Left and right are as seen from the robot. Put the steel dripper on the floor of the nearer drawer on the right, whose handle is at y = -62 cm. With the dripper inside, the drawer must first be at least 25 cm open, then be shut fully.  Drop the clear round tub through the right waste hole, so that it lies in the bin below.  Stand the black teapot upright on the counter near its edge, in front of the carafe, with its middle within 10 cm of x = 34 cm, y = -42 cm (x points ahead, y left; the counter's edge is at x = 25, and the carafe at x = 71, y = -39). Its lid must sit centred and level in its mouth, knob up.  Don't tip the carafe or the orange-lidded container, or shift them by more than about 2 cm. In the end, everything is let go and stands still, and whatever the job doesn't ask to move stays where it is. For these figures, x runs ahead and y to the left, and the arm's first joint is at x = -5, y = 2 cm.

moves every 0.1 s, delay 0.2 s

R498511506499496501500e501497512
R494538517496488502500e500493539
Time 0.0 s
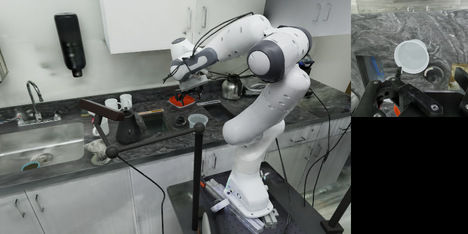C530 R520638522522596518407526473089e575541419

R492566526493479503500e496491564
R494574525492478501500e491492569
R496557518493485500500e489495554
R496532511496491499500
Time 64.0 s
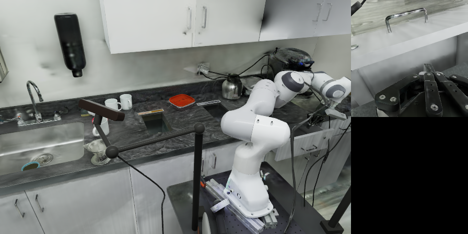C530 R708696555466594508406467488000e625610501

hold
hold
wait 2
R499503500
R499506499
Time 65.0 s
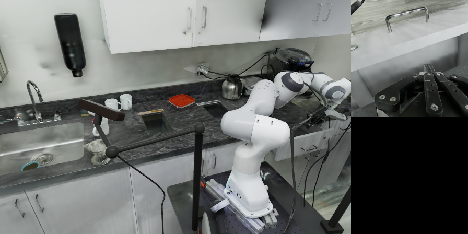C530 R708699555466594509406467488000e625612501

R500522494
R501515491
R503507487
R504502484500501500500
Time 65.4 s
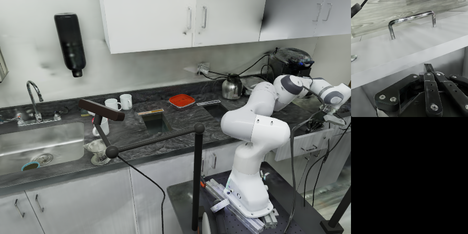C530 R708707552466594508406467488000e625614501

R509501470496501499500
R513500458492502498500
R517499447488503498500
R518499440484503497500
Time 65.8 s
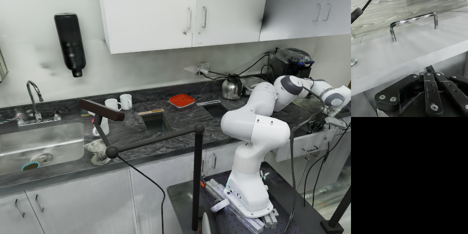C530 R710707548467594508406467490000e625615501

R519499436481503497500
R513499450484502498500
R512499450483503498500
R512498450482504499500
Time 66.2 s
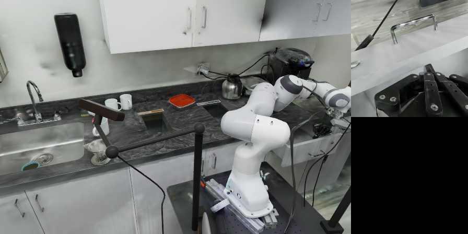C530 R715707536470595498405470495000e626615501

R513498445480504499500
R511497451483504500500
R512497448482504500500
R513497446481505499500
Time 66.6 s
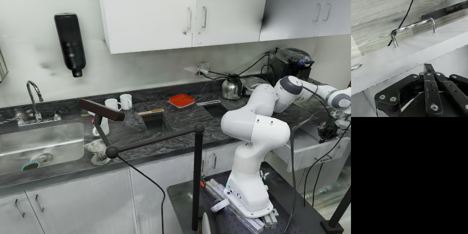C530 R719708524473595487404473502000e627617500

R511496451482504499500
R509496457484503500500e513503489
R507496463485503500500e513501488
R504495474489503501500
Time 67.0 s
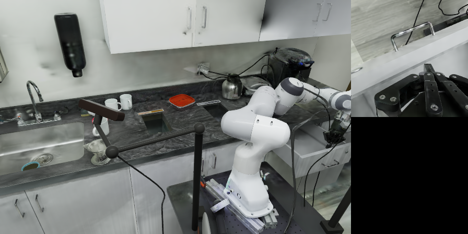C530 R723708513474594476403475508000e629618499

R503495483493503501500
R502495490495502501500
R501494493496502501500
R500490497496502501500
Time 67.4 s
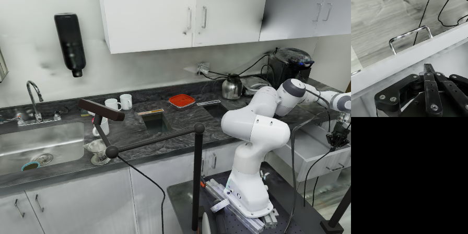C530 R724708509474592472403476510000e630619498

R499487501497502501500
R498474508497502501500
R496463516
R494453522
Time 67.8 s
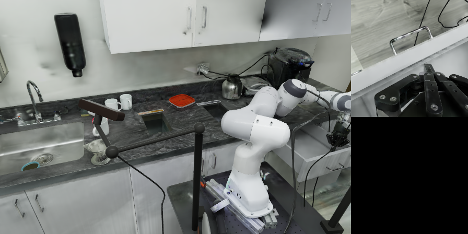C530 R724706510474592470403477511000e631618497

R494448525
R495455519
R496464513
R497478505
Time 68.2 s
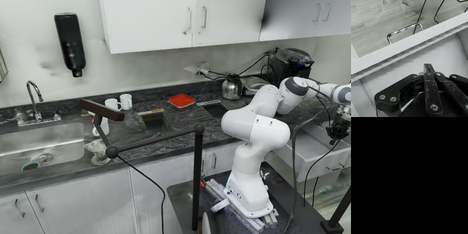C530 R723695516474592470403477511000e631615496

R497488500
R497493498
R496495498
R496495498
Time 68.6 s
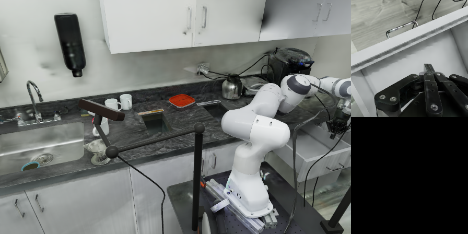C530 R723691518474592471403476511000e632613495

R496495499
R497496500
R498497501
R499498501
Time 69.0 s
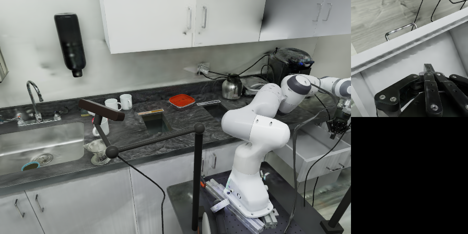C530 R723690517473591469404476512000e633613494

hold
hold
hold
hold
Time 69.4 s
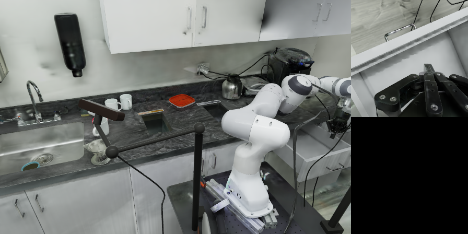C530 R723690517473591469404476512000e633613494

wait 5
R498498501e496497503
R496489507501500499500e491490507
R491476516502500497500e483479513
R483462527504500496500e472466519
R471450537505500495500e459453524
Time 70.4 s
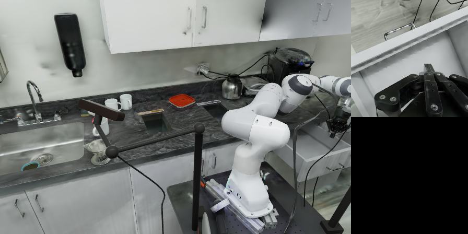C530 R722687519473591469404476512000e632610495

R458443545506500495500e447441526
R443442548507499497500e437432523
R426446548508498499500e428424516
R409453544509495502500e421419505
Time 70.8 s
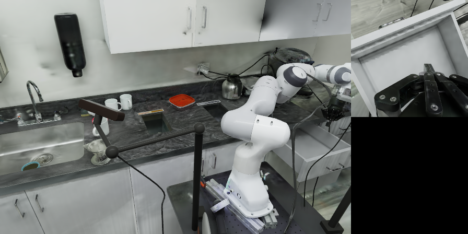C530 R713670531478593471403480510000e621598499

R391463538509492505500e416414492
R373473531508489508500e415413477
R357484521506485510500e419413460
R393495508505489508500e443435463
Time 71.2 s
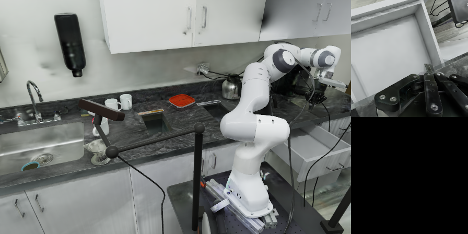C530 R681653547478594473403477499000e600576499

R387501499504486509500e451438451
R379506489503481510500e460440439
R362508479502475511500e465440426
R394508481503481508500e476453438
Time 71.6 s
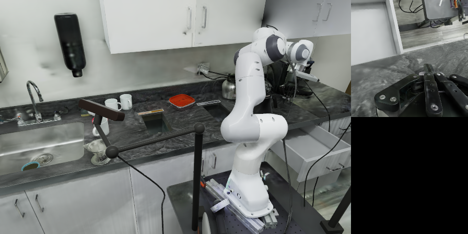C530 R646651551475592468407468481000e583559489

R390509472503479508500e485457431
R391511461503476508500e497462426
R384514450502471508500e505465421
R384516444502469507500e514470420
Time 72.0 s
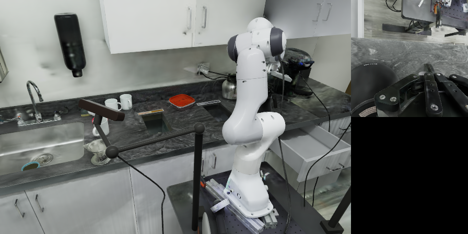C530 R616651547477590462416462461000e577549475

R395516441503469506500e522477425
R415516441504472506500e527484433
R433516445504477506500e530490443
R451516453504482506500e530494455
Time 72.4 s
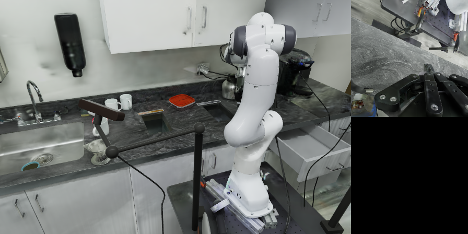C530 R580653532490589455438459434000e579542457

R470514465503489505500e525497468
R485512477503495504500e518499479
R494511486502499503500
R498510492
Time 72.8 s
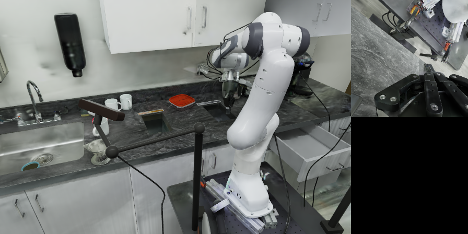C530 R570654523494589455449459425000e583540448

R500511494
R500511495
R501511495
R501509495
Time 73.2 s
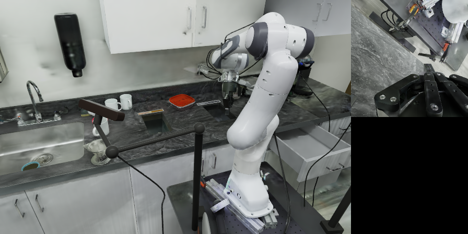C530 R570655522493590456449459424000e585540446

R501506497
R500502499
hold
R498499501
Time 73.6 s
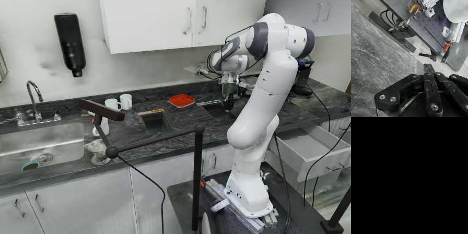C530 R571657521492590456449459425000e585540446

R498499501
R498500501
R498500500
R498500500
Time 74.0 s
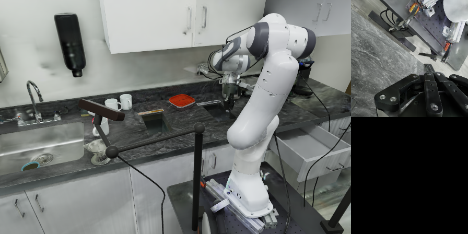C530 R571657521492590456449459425000e585540446

R498500500
hold
R496501503501499500500e498500502
R487504510504494499500e496500504
R472508519508487497500e491500508
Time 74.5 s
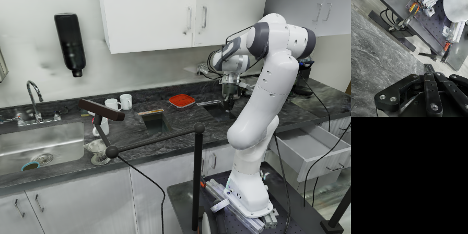C530 R570657521492590457449459424000e585540446

R452512529513479495500e486500512
R431515535518470494500e479500515
R410516537523463493500e471500516
R387515532526457495500e464500516
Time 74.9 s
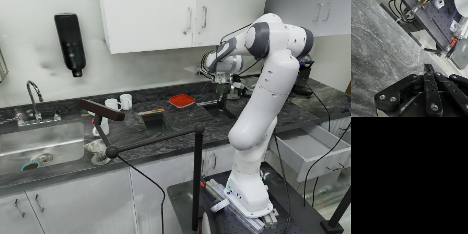C530 R557659528498595468461469413000e583540447

R365511520529452497500e459501513
R345507500530448501500e456502508
R390505494521462500500e466502505
R383502475520460503500e466502501
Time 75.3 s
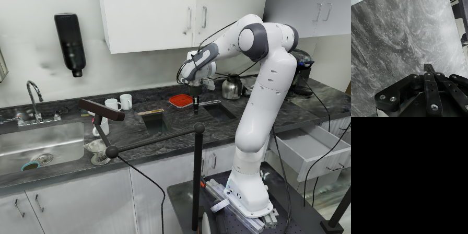C530 R510661534505600502511502401000e574540450

R373498456521456508500e466503496
R403497464516465506500e474502496
R391496435515461508500e472503493
R388495414515458510500e471503489
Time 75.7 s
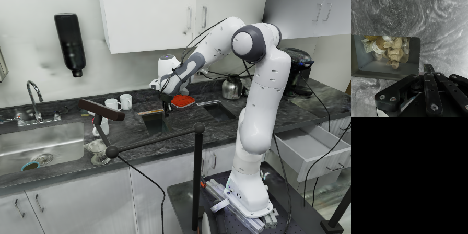C530 R477659522493598520543521412000e566540449

R416496432512467508500e477503491
R418497412511465508500e476503489
R426496405510465510500e477503487
R430495395509464511500e478504486
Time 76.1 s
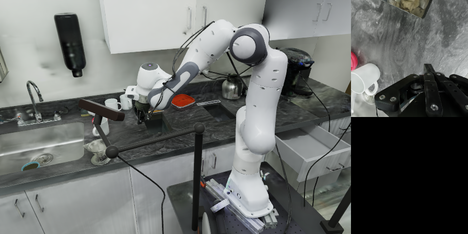C530 R444655493470592525569539438000e560541445

R445498401508468509500e481503486
R466502431506477505500e484503490
R484505467504487502500e489503495
R494507492503493500500
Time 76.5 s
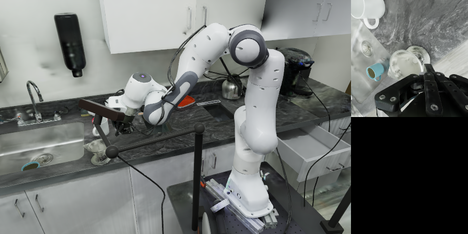C530 R428652465454587519578550462000e556541442

R498507504503496499500
R500508505503497498500
R500509505503497498500
R500509505503497498500
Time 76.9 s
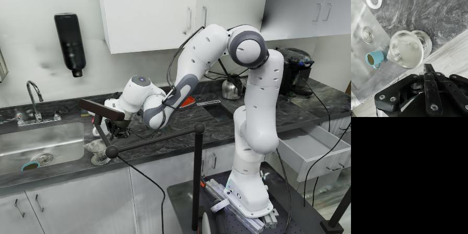C530 R426652462452586518578551464000e555541441

R500508505503497498500
R499506504
R498502502
R498500500
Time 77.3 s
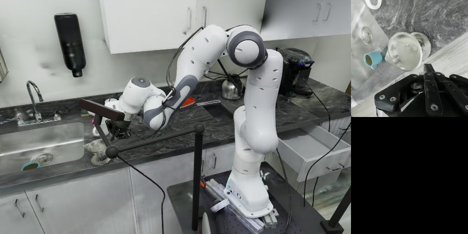C530 R427654463453586519580550468000e554541441

R498498499
R498498499
R498498500
hold
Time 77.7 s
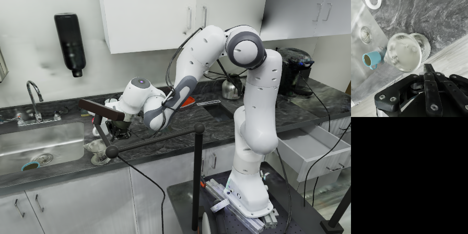C530 R426654463453586519580550468000e554542441

hold
hold
hold
hold
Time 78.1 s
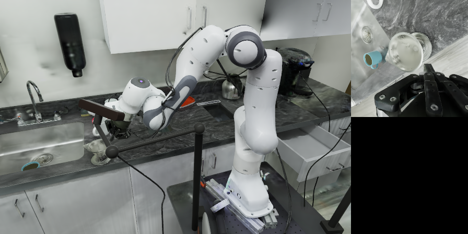C530 R426654463453586519580551468000e554542441

R497507501500501500514
R493513502500501500509
R486525505499501500531
R480532507499501501523
R479534507499501501521
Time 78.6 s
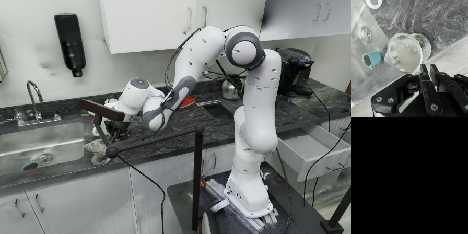C530 R425656464454587519581550469014e551543441

R479532506499501501515
R481526505499501501506
R483520503
R486515502
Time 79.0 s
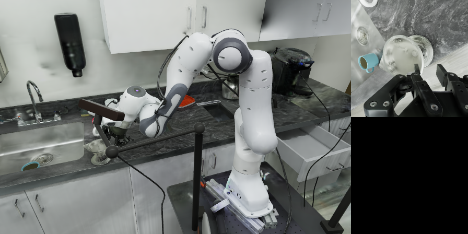C530 R420667466454587519581550470038e541546441

R488511501498502501500
R491508501498502501500
R492507501498502502500
R492507501498502502500
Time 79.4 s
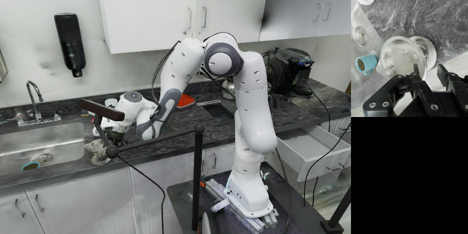C530 R418671467454587519581550470038e536549441

R493508501
R493507501
R494505500
R495502500
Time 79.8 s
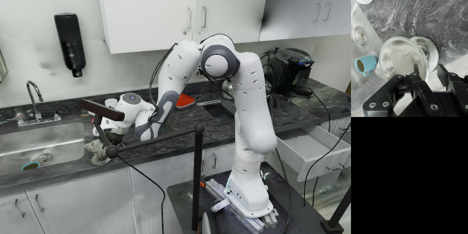C530 R416673467454587519581550470038e534550441

R497500499
R498499499
R498499498
R498499498
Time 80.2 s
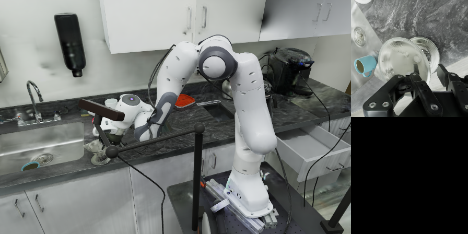C530 R416674468454587520581550470038e532551441

R499499498
hold
hold
hold
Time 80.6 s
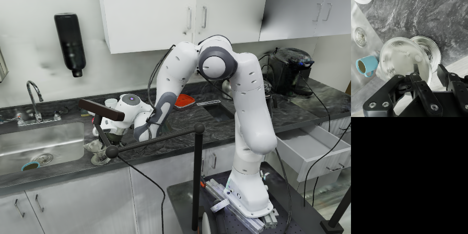C530 R415673467453586519580551467038e532551441

hold
R501500499500499500463
R501500499500499500463
R501500500500499499466
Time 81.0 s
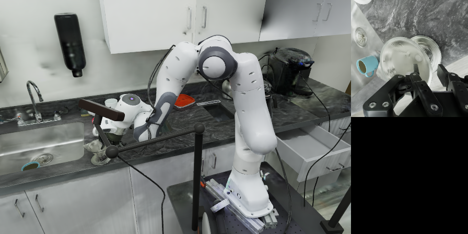C530 R415673467453586519580551467034e532551441

R502500500500499499476
R502500501500500499485
R502501502500500499492
R502501502500500499492
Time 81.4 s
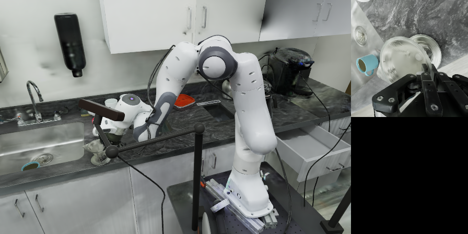C530 R415673467453586518580551468009e532551441

R502501502501500499492
R502501502
R502501501
R502501501
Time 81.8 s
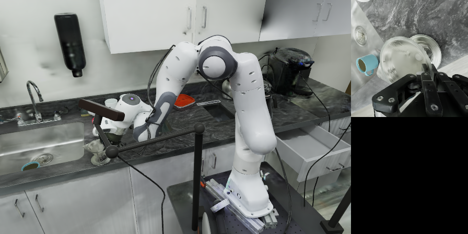C530 R415673467453586518580551468008e532551441

R502501501
R502493501
R502486500
R502478500
R500471499
R499473498
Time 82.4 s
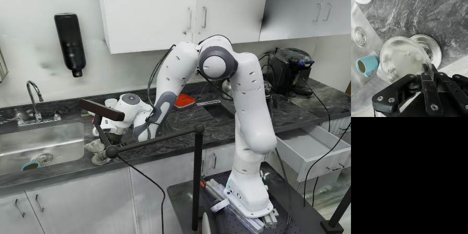C530 R416672468454587519581549468008e534550441

R498478497
R498484496
R498489496
R498491496
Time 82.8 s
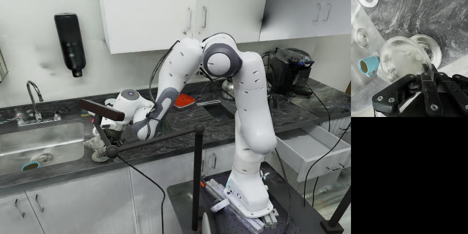C530 R416668468454587520581550468008e536549441

R498492497
R499493499
R500496501
hold
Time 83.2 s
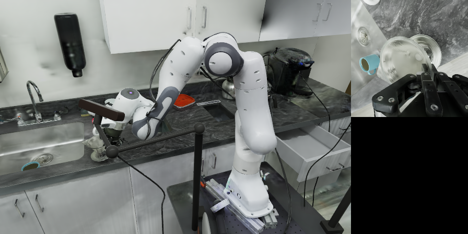C530 R415666467454586519580550468008e537548441

hold
hold
R500502499
hold
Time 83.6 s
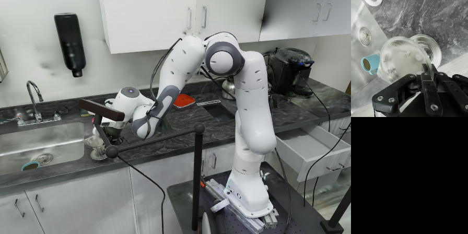C530 R415666468454586519580550468008e538548441

hold
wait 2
R500497507500501501493e501499501
R504488526502503502493e507497504
R510473555504506504493e516493508
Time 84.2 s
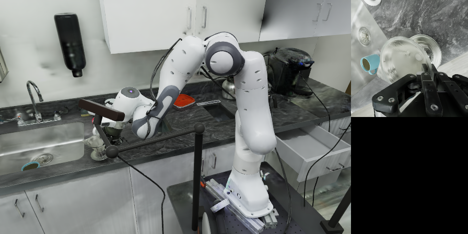C530 R415666467454587519580550468008e538548442

R520455588507509505493e528488512
R536439617509512507493e541484516
R532450590508509505493e535487512
R549445599508511505493e544486513
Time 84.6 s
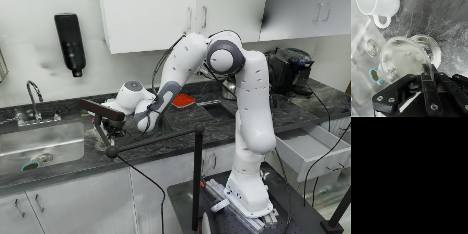C530 R420654494452583529574556462008e544546445

R568442609508514505493e553486514
R556456584506511504493e542490510
R579450600507514504493e553490511
R602451605506517505493e564492511
